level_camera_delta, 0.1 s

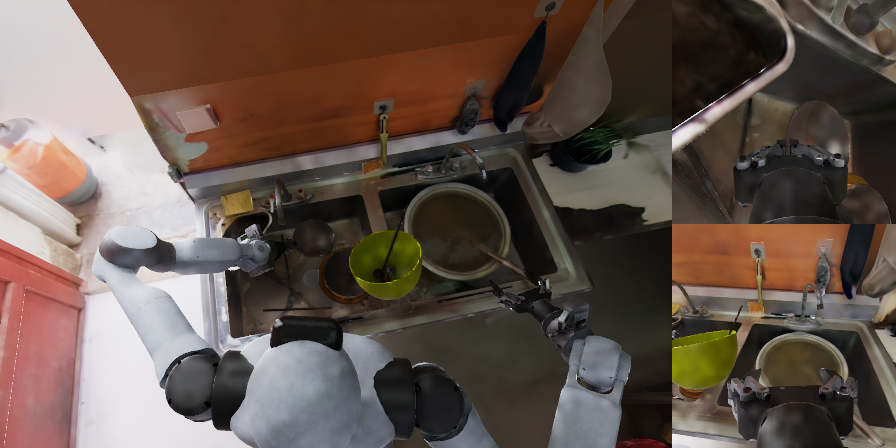R 430 993 302, -25 58 78, 95 -2 32, 90. L -152 1328 522, 34 83 45, 82 -49 28, 5. Camera 1409, -1 91 41, 100 1 0

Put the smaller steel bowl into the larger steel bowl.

L501484501501500498495
